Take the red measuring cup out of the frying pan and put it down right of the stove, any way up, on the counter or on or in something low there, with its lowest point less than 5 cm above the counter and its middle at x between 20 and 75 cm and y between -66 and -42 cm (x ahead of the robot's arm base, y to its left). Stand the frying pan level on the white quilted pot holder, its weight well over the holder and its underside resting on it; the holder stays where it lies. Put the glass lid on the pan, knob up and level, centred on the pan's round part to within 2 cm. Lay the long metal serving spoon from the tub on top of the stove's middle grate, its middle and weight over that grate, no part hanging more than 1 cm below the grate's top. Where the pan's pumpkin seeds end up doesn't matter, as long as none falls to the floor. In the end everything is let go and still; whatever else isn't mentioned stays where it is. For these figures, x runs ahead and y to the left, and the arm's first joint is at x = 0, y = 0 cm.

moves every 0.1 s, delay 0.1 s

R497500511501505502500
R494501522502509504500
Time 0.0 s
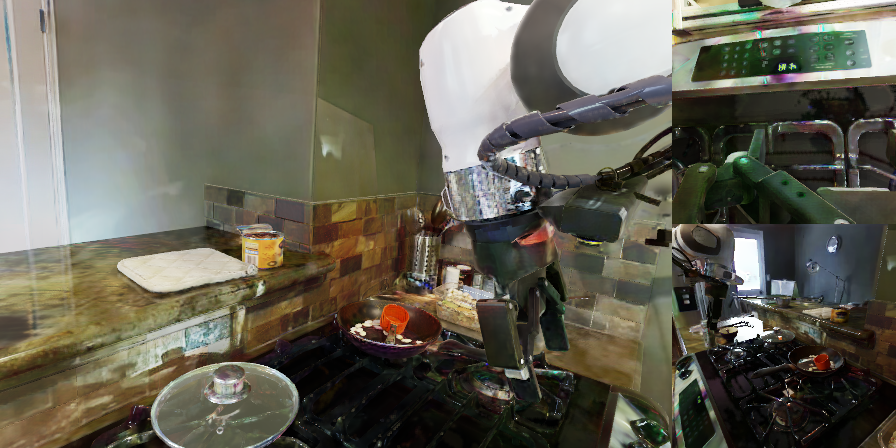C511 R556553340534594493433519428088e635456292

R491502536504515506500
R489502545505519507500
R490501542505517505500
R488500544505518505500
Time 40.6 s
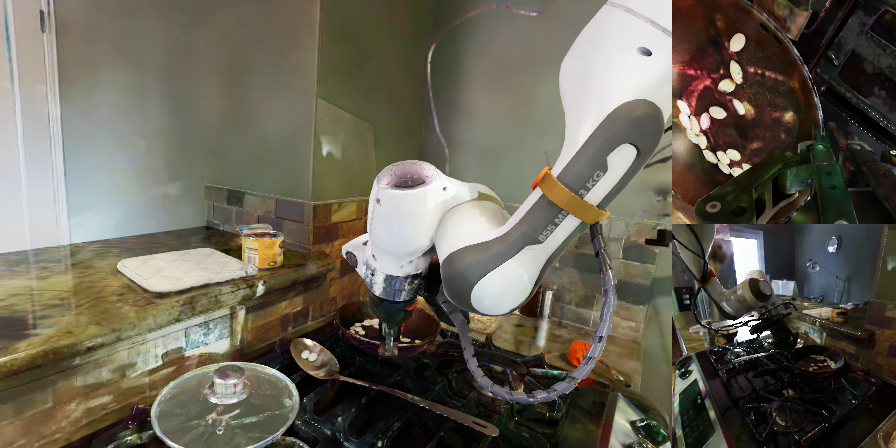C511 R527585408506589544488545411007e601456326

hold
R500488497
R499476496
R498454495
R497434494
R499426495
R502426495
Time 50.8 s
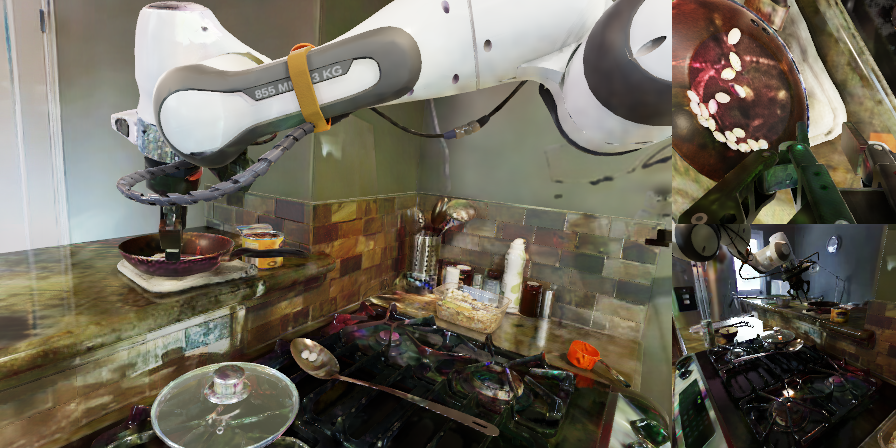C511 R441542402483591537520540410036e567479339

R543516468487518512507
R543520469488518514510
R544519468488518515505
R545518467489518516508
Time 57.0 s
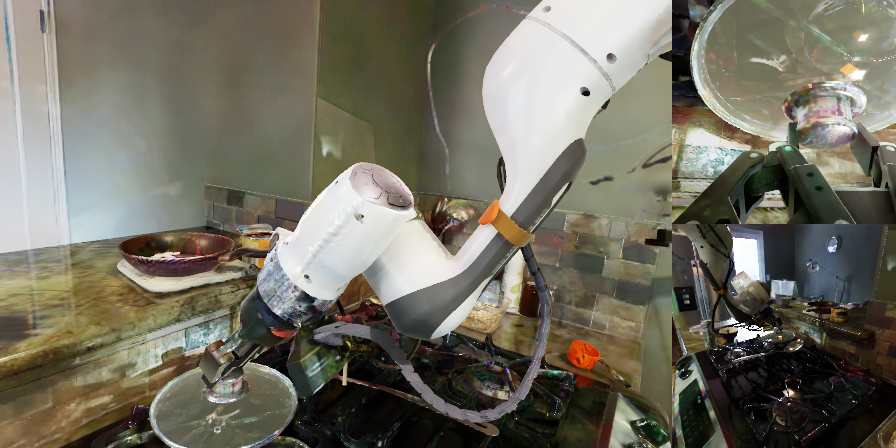C511 R466577374447579532448500415043e586463334

R502473499
R503450499
R504430499502498501490
R507433500504497502490
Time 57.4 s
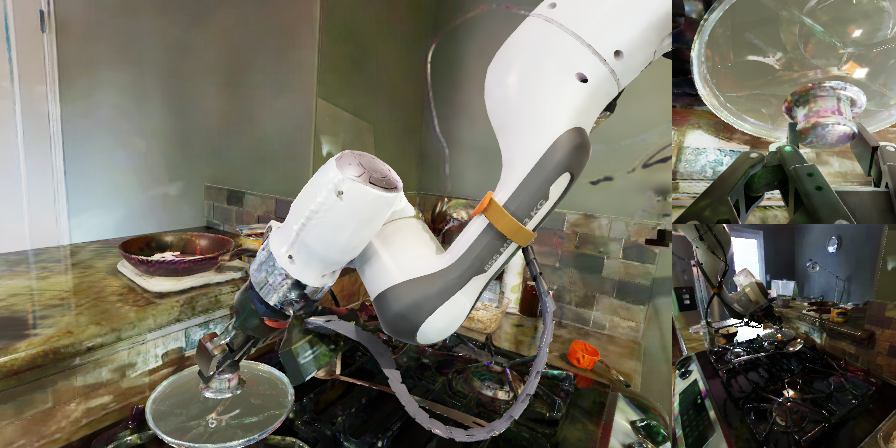C511 R464572374449581529447497415043e588462332

R510435500505498502490
R512442500505498502490
R510455501505498502490
R508466503505499502490
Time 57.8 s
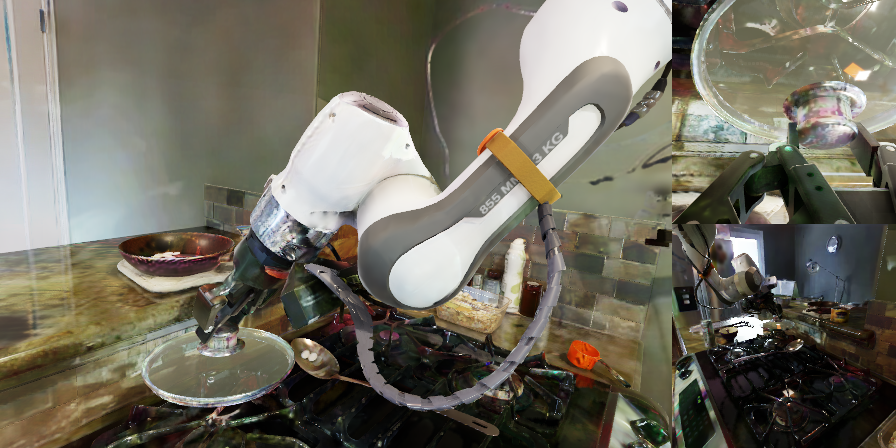C511 R465559373449581528448497415043e594458326

R507475504505499502490
R506480505504499502490
R504480505504499502490
R503479505504499503490
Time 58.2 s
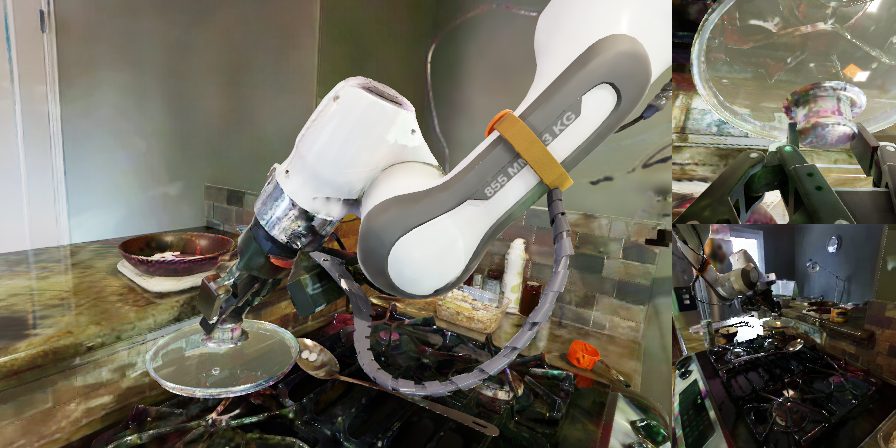C511 R466557373449581529449498414043e596457323

R502480503504500503490
R502485501503500502490
R501492499
R500498499
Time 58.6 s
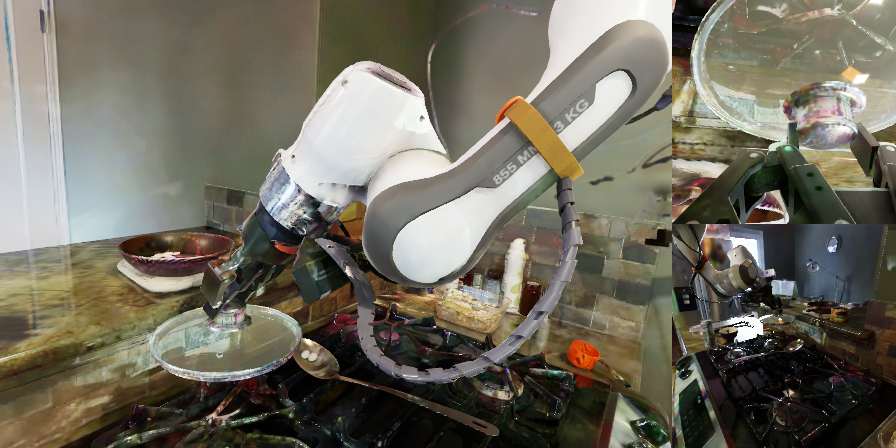C511 R467552374448579532449501414043e598456321

hold
R498503501
R497502501
R496501501
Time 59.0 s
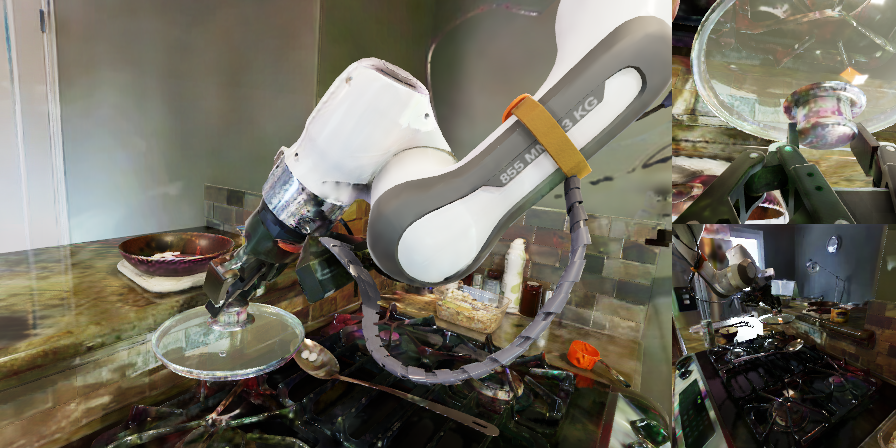C511 R467552374448579532449501414043e599456320

R496501500
R496501500
R497502500
R497502501
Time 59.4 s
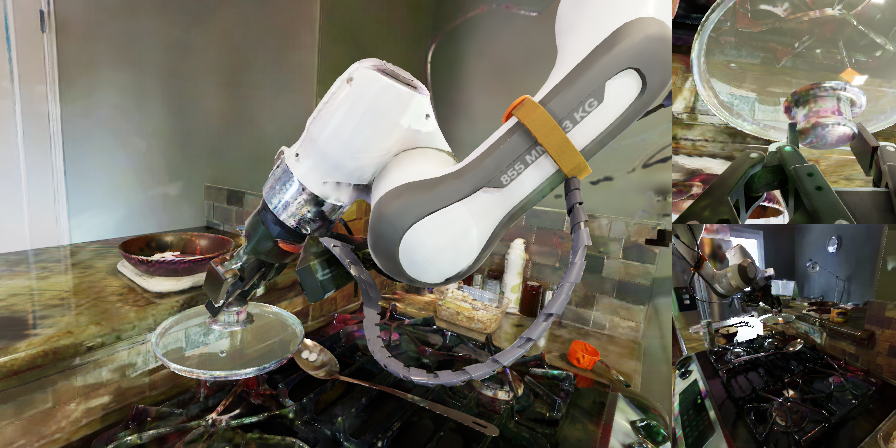C511 R467552374448579532449501414043e599456320

R497501501
R497500501
R498499501
R498498501
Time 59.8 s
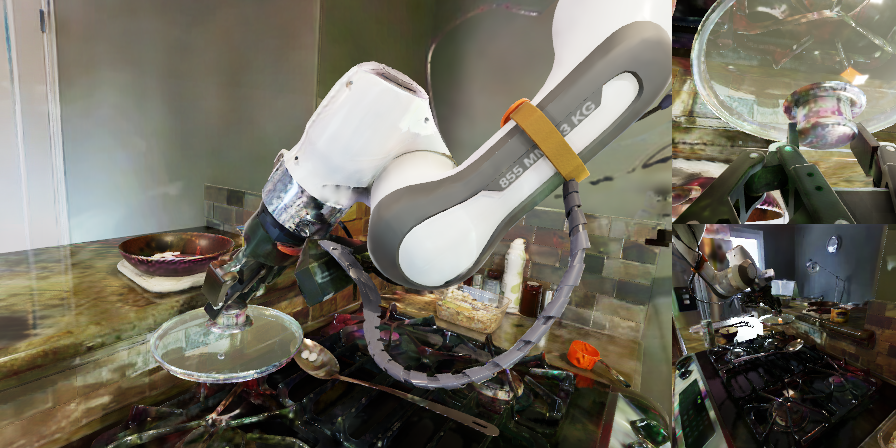C511 R467553374447579532449500414043e598456321

R498498501
hold
hold
hold
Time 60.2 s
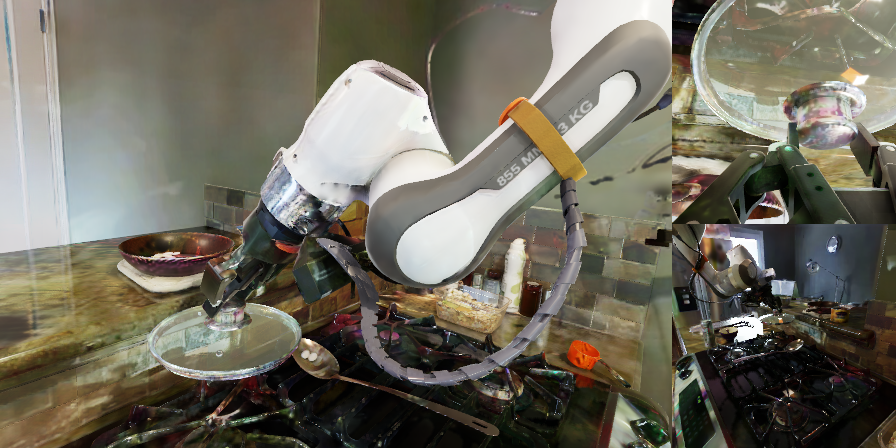C511 R466552374447579532449500414043e598456321

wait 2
R499487503
R497474507
R492454514
R490438517
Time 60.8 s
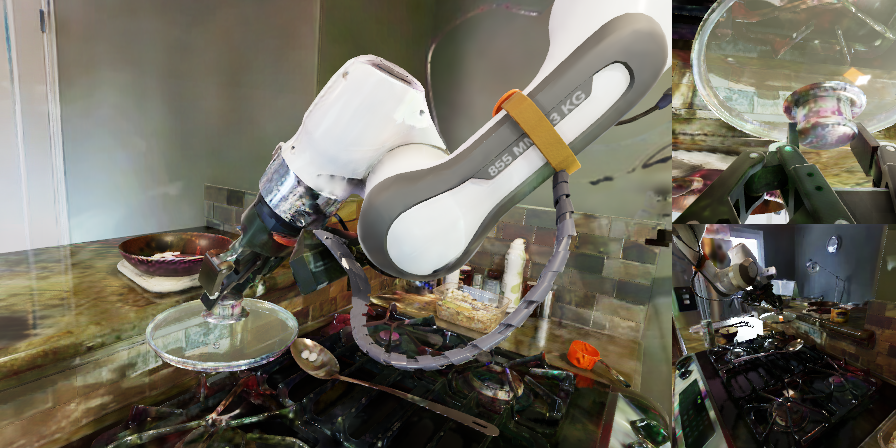C511 R465548377446578531448498415043e598456321

R484436526
R478441534
R475462538500498498490
R472482540499497498490
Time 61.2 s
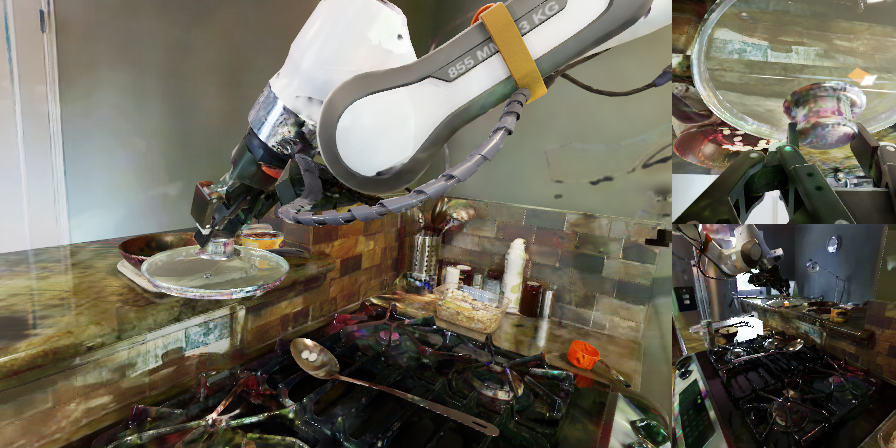C511 R459528387447577534447501415043e598456322

R469498541498497498490
R474506530497497498490
R473507530498497498490
R472506531499497498490
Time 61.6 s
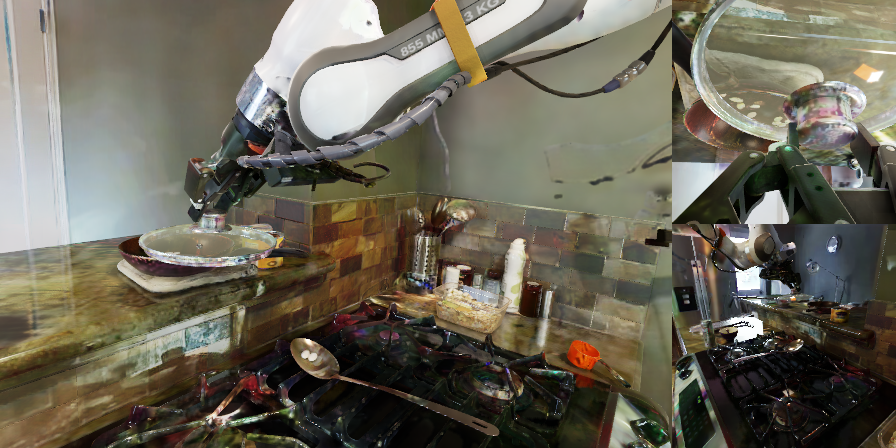C511 R453527398447578533447499416043e593460329

R470503535500497498490
R475502528500497498490
R473503529500497498490
R471504530500497498490
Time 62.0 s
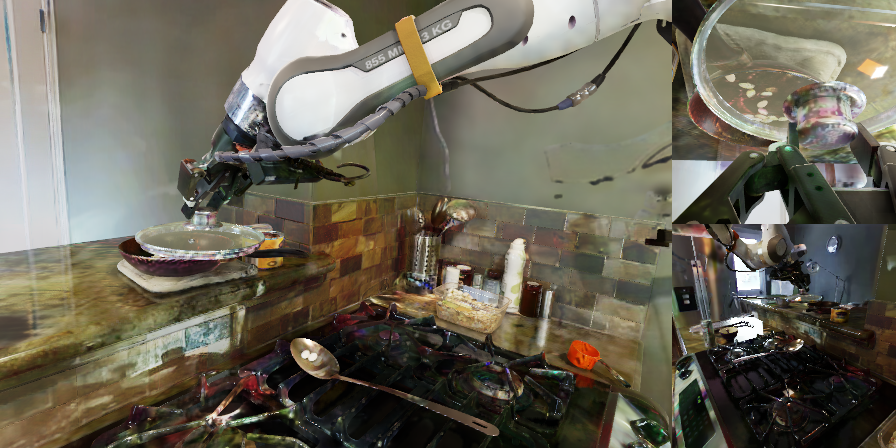C511 R447528408447578533446499416043e587465338

R468504534500496498490
R473504527500496498490
R471504529500497499490
R469504531500497499490
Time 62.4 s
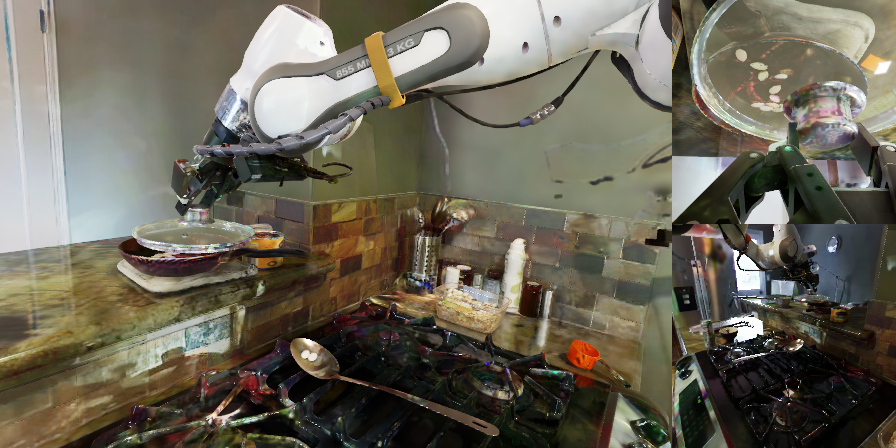C511 R441529418447578533446499416043e580471345

R466503535500497498490
R471503527500496498490
R471509527501496499490
R472514524501496499490
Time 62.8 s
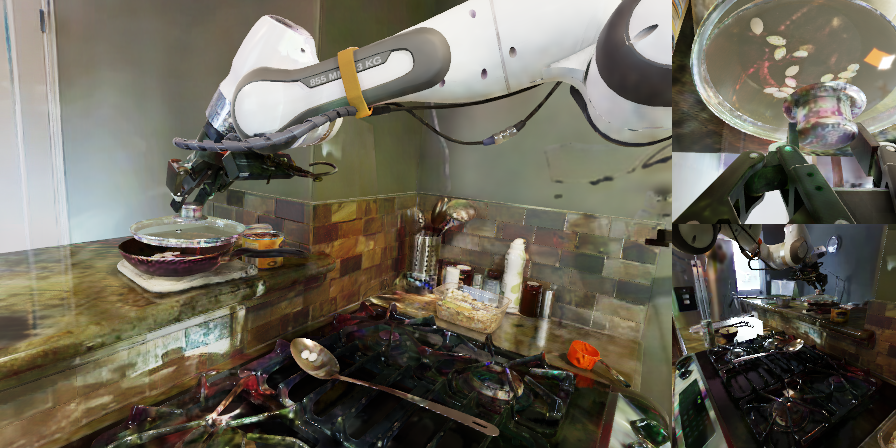C511 R435529427447579532446499416043e574480351

R473517523501497499490
R478514515500497499490
R483515507500497499490
R488515501500497499490
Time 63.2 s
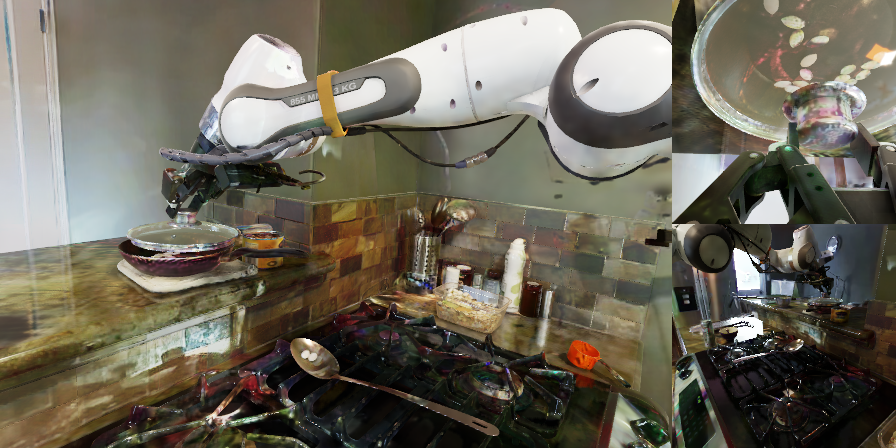C511 R430534434447579532446499416043e569488354

R492515497501497499490
R494514496501496499490
R494510495501496499490
R495509495501497499490
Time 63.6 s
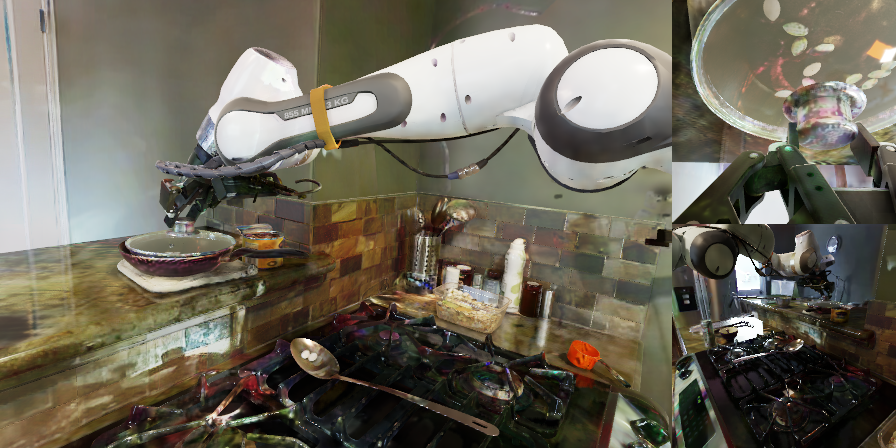C511 R430538434448579532446499416043e567491355

R495511495501497499490
R495513495502497500490
R495515495501497500490
R496516495501497500490
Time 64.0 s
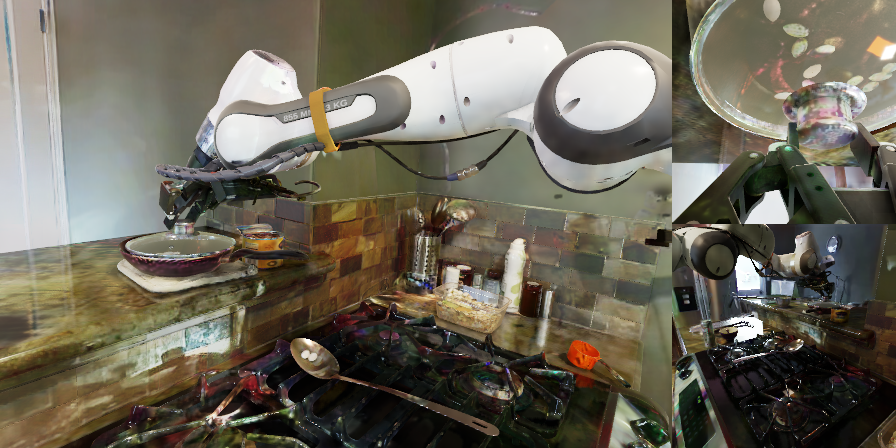C511 R429539434447579532447499415043e567491355

R497515494501497499490
R498514493500497498490
R499513493500497498490
R499513493500497498490
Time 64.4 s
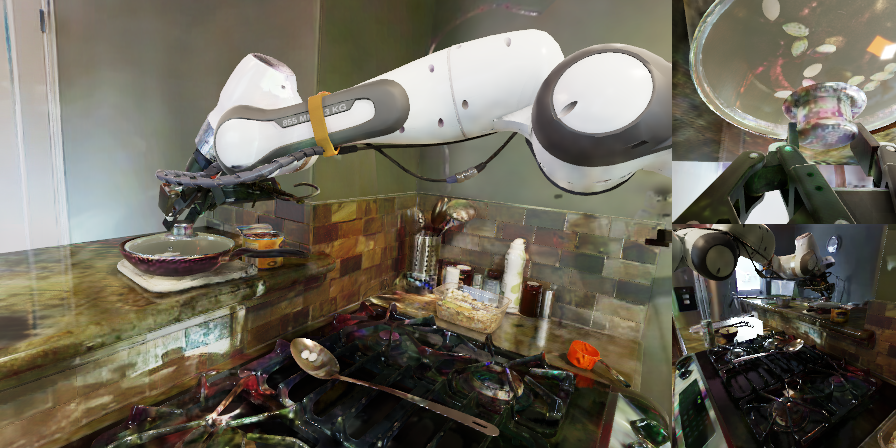C511 R429539435447578533447499415043e567491356

R499513493500497498528
R499513493500497498528
R499512493500498499528
R499509495500498499520
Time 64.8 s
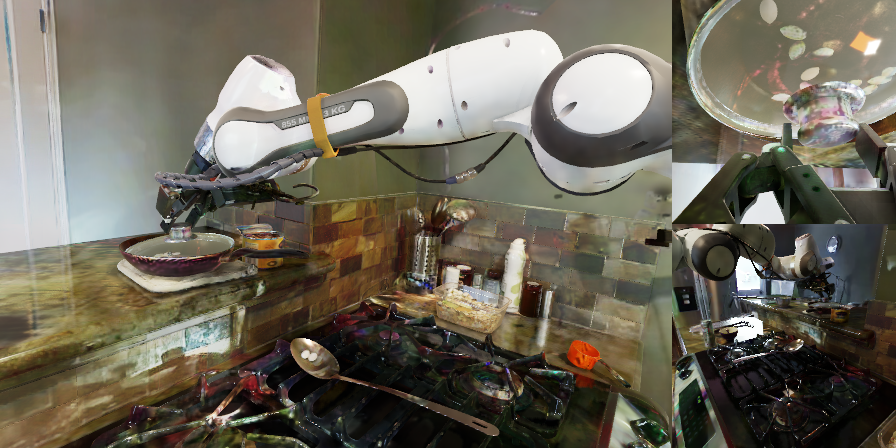C511 R429541434447579532448500415060e566492356

R500504497500499500511
hold
R500498499
R501498499
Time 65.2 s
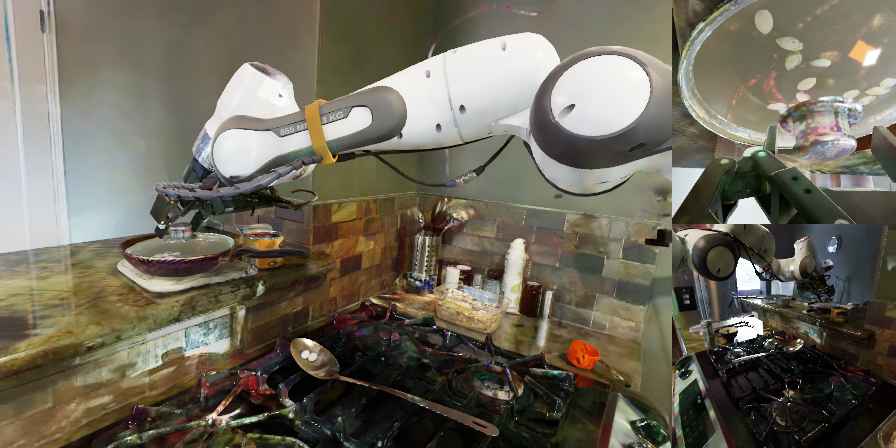C511 R428543433447579532449500414071e566492355

R501498499
R501499499
R501499499
R501499499
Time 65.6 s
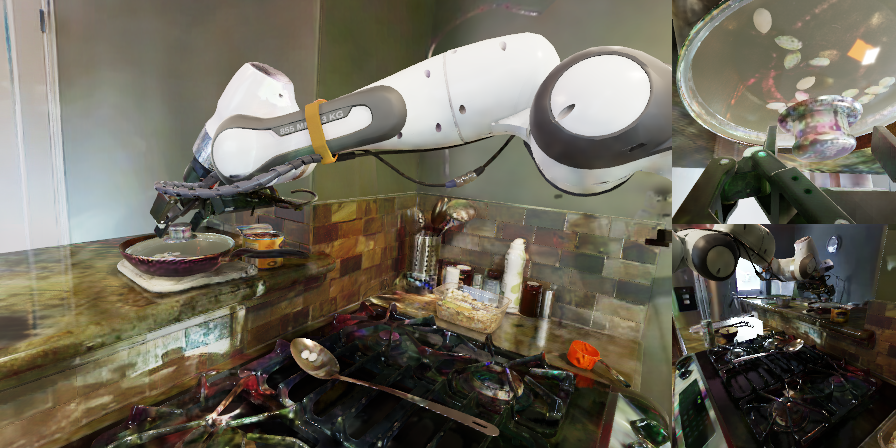C511 R428542433447579532449500414071e566492355

R501499499
R501499499
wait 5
R509491495500500500505
R516481491500500500505
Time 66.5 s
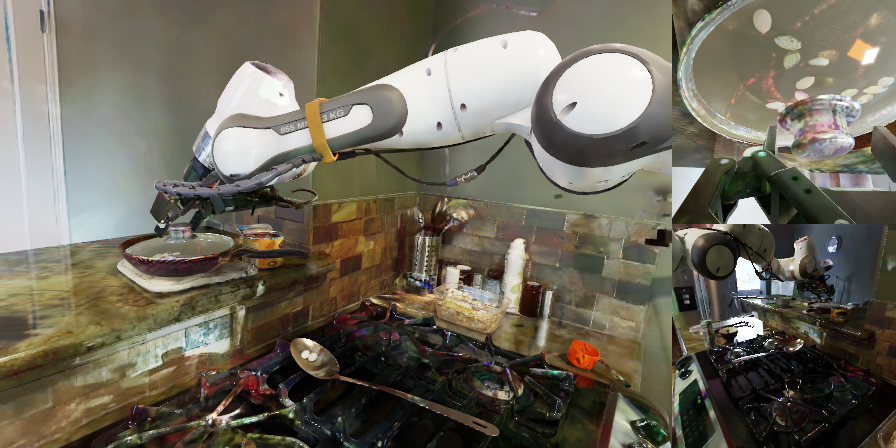C511 R429542433447579532449500414072e567490355

R529466484500500500511
R540455478499500499508
R541457477499500499510
R539463477499499499505
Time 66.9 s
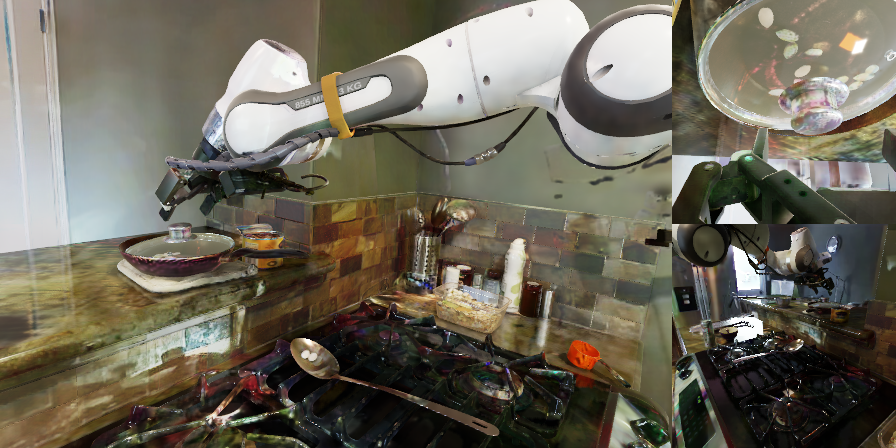C511 R435530429446578532448499414085e573481351

R528481481
R517494487
R508503491
R502505495
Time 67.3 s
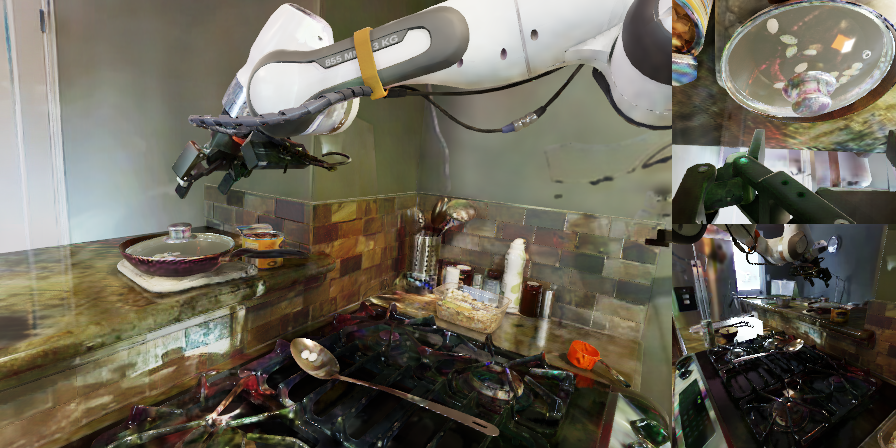C511 R443525426447579532448500415088e580473347

R499503497
R498500498
R497498499
R497498500
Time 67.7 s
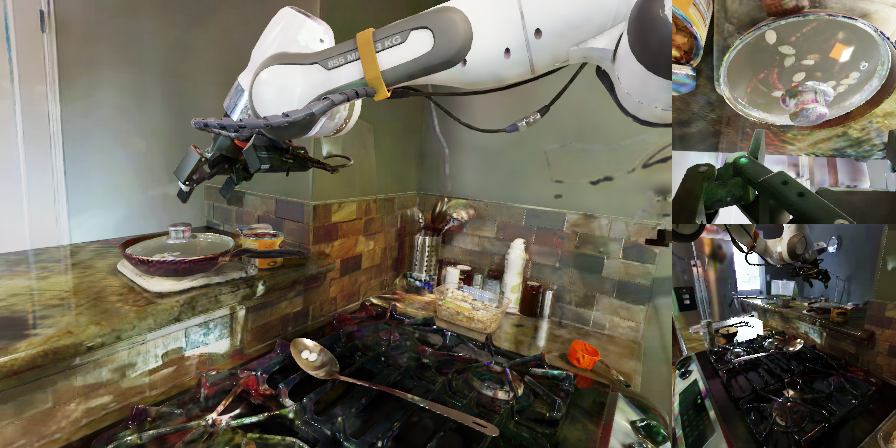C511 R443526425447579531449500414088e580473347

R498499500
R498499501
hold
hold
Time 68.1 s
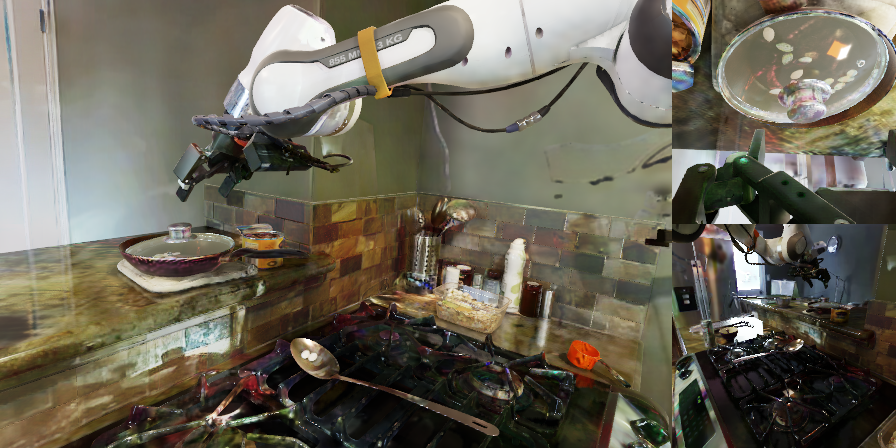C511 R443525425447579531449499414088e580473347

hold
hold
hold
hold
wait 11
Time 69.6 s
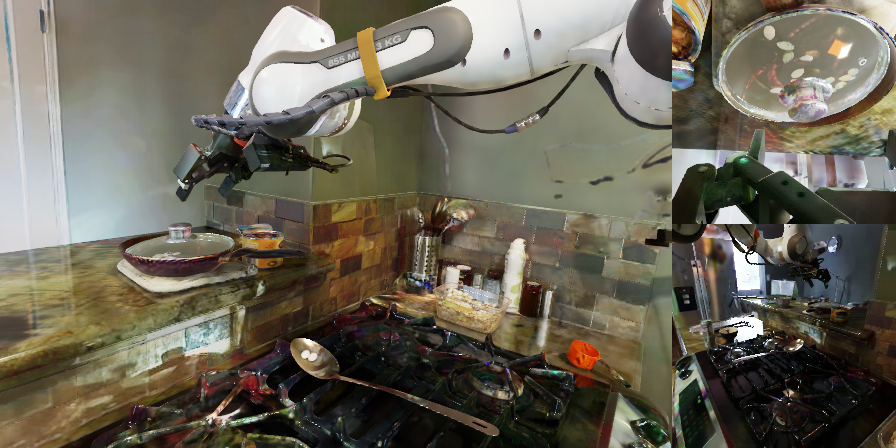C511 R442525425447579531449499414088e580473348

hold
hold
hold
hold
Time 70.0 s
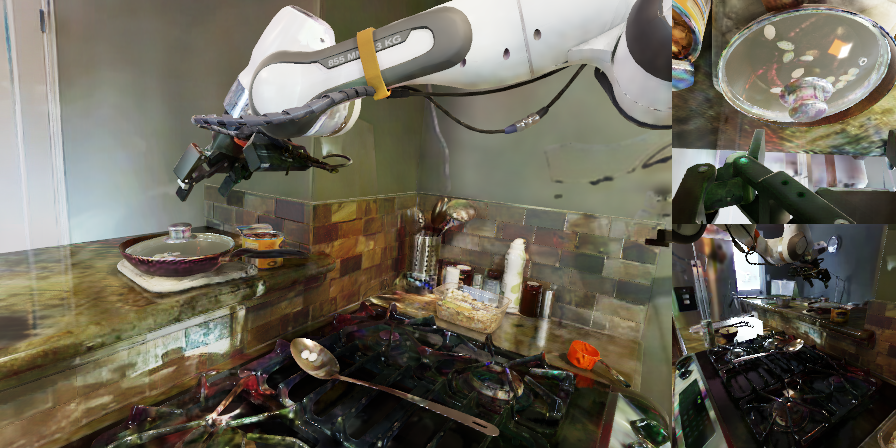C511 R442525425447579531449499414088e580473348

done
